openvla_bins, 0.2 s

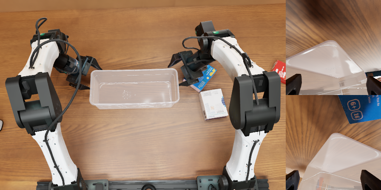R 121 -74 906, -58 34 74, 42 90 -9, 75. L -181 -61 916, 60 35 72, 40 -91 11, 77. Camera 907, 0 -33 -94

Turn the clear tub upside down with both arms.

128 129 129 128 129 129 199 128 128 128 128 128 128 199
